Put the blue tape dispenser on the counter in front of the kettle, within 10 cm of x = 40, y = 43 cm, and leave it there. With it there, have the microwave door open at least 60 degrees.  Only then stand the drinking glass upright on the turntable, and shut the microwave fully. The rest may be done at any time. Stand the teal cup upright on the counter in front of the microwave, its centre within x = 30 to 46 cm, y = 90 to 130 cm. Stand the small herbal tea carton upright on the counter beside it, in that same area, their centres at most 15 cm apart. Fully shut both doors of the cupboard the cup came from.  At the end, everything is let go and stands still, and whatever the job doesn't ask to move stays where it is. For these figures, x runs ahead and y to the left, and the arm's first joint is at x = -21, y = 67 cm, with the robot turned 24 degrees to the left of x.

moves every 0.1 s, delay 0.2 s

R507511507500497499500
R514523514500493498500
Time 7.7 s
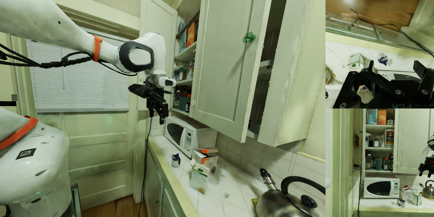C507 R493532365506597524438485577089e387475284

R516524516500493497500
R520530519499491497500
R523532520499490496500
R526535522500488496500
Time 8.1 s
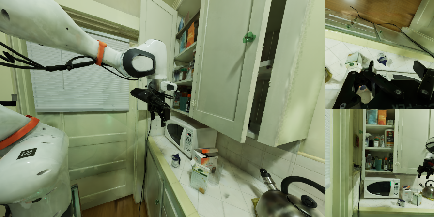C507 R495537368507597524435486574089e390473286

R521527516500490497500
R522528517500490497500
R523529519500490496500
R525533522500489495500
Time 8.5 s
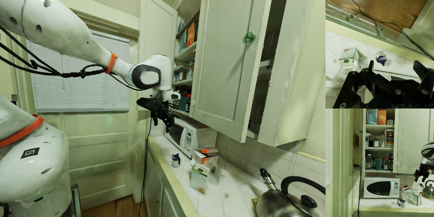C507 R501547374507597524428489568089e398470290

R520526517500491497500
R520528518500491497500
R523529520501490497500
R526531524501488496500
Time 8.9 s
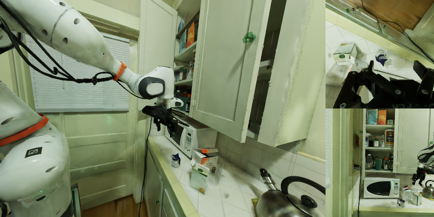C507 R506555379508597523421492561089e405467296

R521525519501491497500
R523526520500491497500
R525527522500491497500
R528530525501489496500
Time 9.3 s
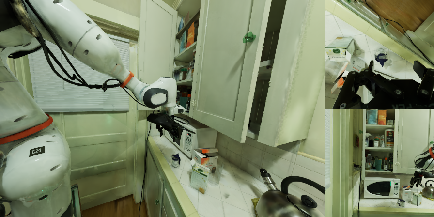C507 R511564383509597524416494554089e412466301

R524523520501492497500
R525527520500493497500
R525529521500493497500
R526532523501493497500
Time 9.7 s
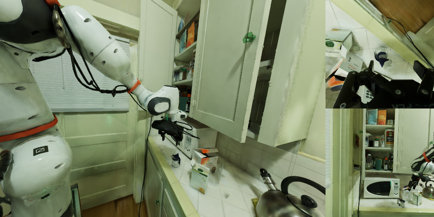C507 R516573389509597524411497546089e420465310

R527537523500493497500
R527538522500494497500
R526536520500495497500
R522526515500497498500
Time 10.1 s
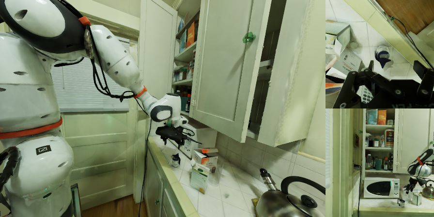C507 R520583394509596525409498541089e427466319

R520521513500498498500
R517516512
R515513511
R513512510
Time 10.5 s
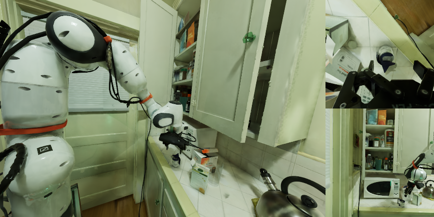C507 R524592397509597524408499538089e433469329

R512510510
R511509509
R511508509
R510507509
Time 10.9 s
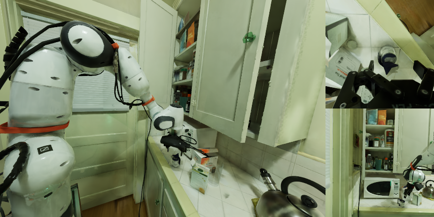C507 R526597399509597524408499538089e436470333

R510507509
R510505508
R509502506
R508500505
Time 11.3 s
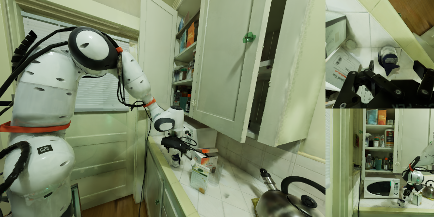C507 R527599400509597524408499538089e437471336

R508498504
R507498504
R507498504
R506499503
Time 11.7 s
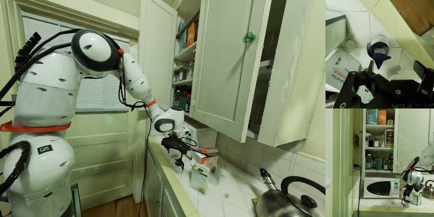C507 R527600401510597524407500538089e438472337

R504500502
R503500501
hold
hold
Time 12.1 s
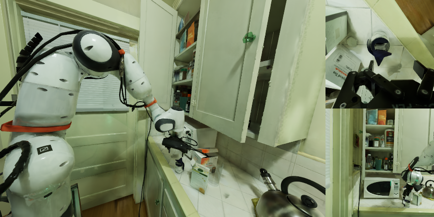C507 R529600401511596525407500538089e438472337

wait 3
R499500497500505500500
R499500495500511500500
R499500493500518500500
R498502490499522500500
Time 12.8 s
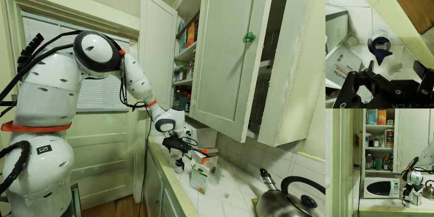C507 R530600402511596525408501539089e438472338

R496502488499524500500
R494501487499525500500
R493500487499525500500
R493499487499525500500
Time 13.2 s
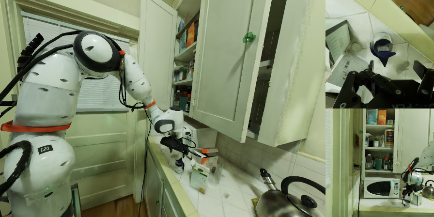C507 R531600400516596523417500556089e438472338

R492498487500525500500
R492498487500526501500
R492500488500525501500
R492503488500524501500
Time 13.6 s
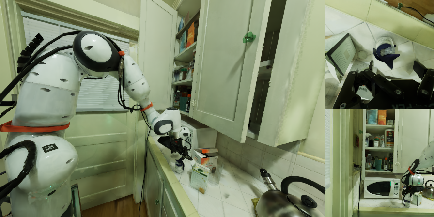C507 R532601398522596518434501575089e437472338

R495512492501517500500
R497519495500511500500
R499519496500507500500
R500521498500505500500
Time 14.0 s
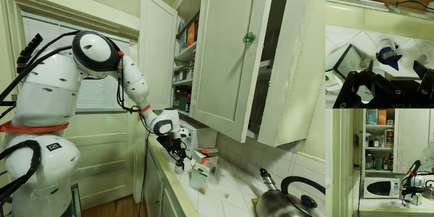C507 R532602396524596514450500586089e437472339

R501520500500504500500
R501518501
R502513501
R503511501
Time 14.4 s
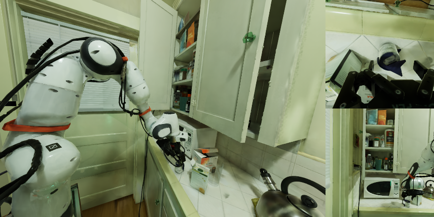C507 R532608395525596512454500589089e438474343

R504509501
R504509501
R504509501
R503510501
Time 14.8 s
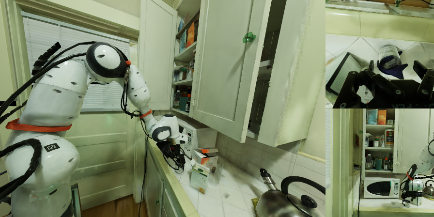C507 R532611396525596512455500589089e440476345

R503508501
R502506501
R502503501
hold
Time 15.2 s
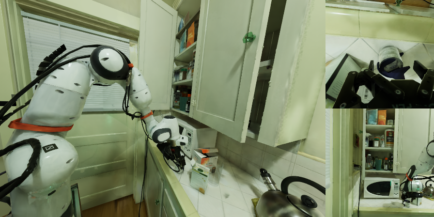C507 R533614396525596512455501589089e441477347

hold
hold
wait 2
R500500500500499500460
R500500500500499500460
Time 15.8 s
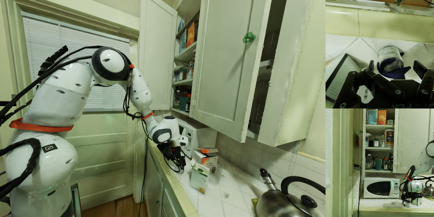C507 R533614396525596512455501589089e442478348

R500500500500500500460
R500500500500500500460
R499500500500500500460
R499500500500500500460
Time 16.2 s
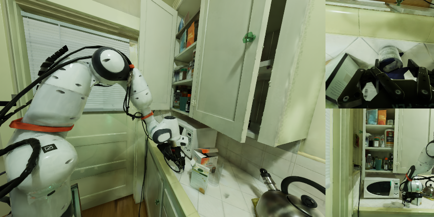C507 R534614396525596512454501589068e442478348

R499500500500500500460
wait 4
R494483499
R490467498
R484448497
R476436495
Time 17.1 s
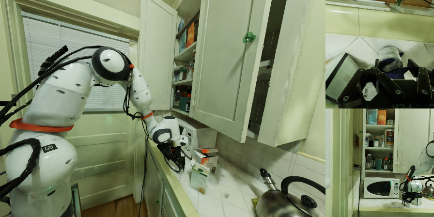C507 R534614396526596512454501589068e441477347

R470429491501502503490
R467428487501502504490
R473431473501506504490
R480435462501509503490
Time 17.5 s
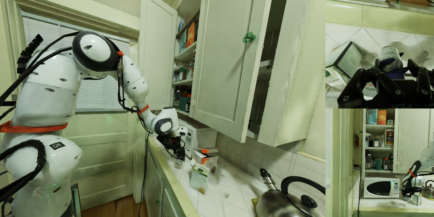C507 R532597398528595511453503588068e435471337

R491452452501512503490
R500467447501513502490
R506479445500514502490
R504489457499511502490
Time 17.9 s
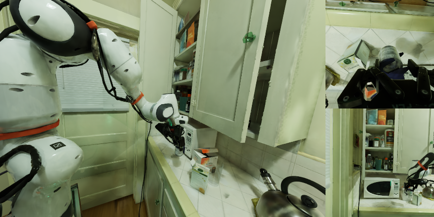C507 R530581392527596511458502591068e429466320

R505492459499512502490
R508493459499513502490
R511493454499514501490
R509493460499511501490
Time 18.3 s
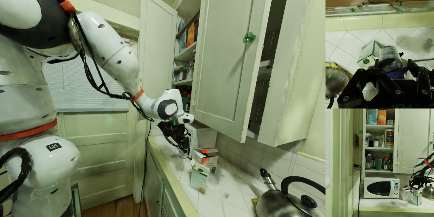C507 R534575378528596509469500595068e426466311

R510493458499512501490
R512493457499513502490
R515493453498514502490
R512493460498512501490
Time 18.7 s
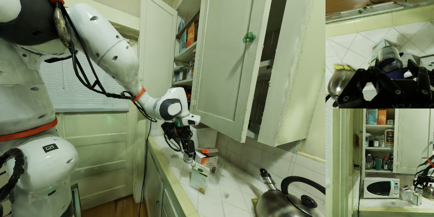C507 R539574367528596507479499598068e426466308

R514493460498512501490
R516494459498513501490
R519495454498515501490
R516496461498513501490
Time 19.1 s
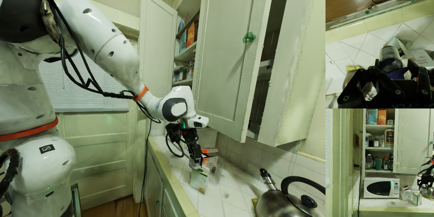C507 R543573356529596504490499599068e425466307

R518498460497513502490
R519499459497514502490
R523499455497515502490
R519500463498513502490
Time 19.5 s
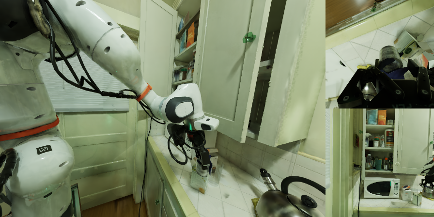C507 R549571345529596501501498600068e426466306

R520500462498514502490
R520500461498514503490
R523500457498516503490
R519500463498513502490
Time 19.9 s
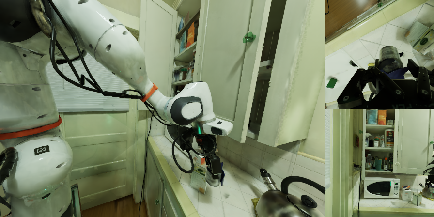C507 R554571334529596498512499599068e428466308

R520503463498513502490
R521507462498513502490
R524510458498514502490
R521509465498511502490
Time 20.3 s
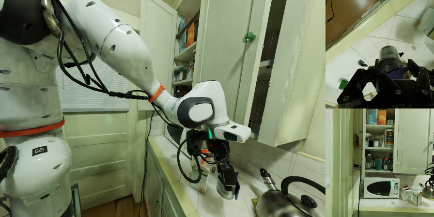C507 R560571323529596494524498597068e432467312

R522518469497508502490
R523526474498507501490
R525534473497507501490
R521529477497505501490
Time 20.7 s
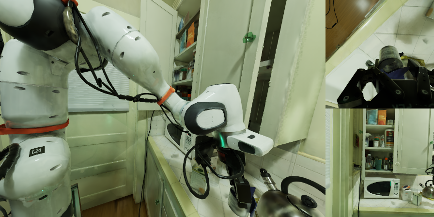C507 R565575314526596492535498594068e438468318

R519534482497503501490
R518537489497502500490
R518542492
R515535493
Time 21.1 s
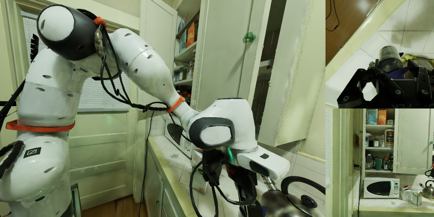C507 R569583309525596490539499592068e445472325

R514537493
R514537493
R514536494
R512527494
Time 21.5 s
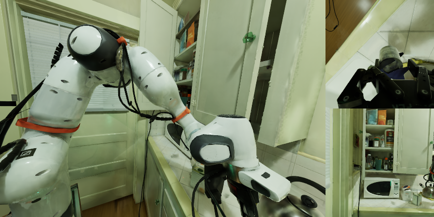C507 R572597308525596489540500592068e454478331

R510523495
R509518497
R508516498
R507514498
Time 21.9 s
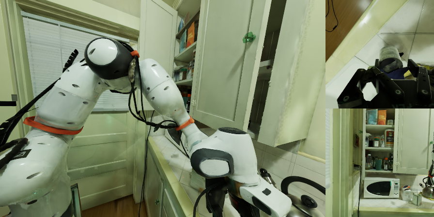C507 R574606307524596488540501592068e460482333

R506508497
R506506497
R506505498
R505506499
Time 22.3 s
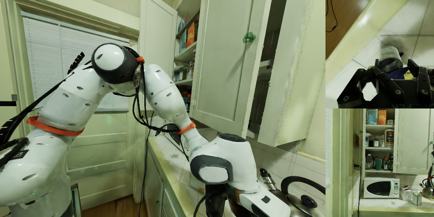C507 R574611306524596488540501592068e464485334

R505507499
R505508499
R505505498
R505502498
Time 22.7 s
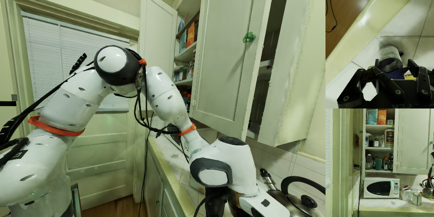C507 R574614307524596488540501592068e465486334

R504502498
R503502498
R503502498
R503502498
R502502499
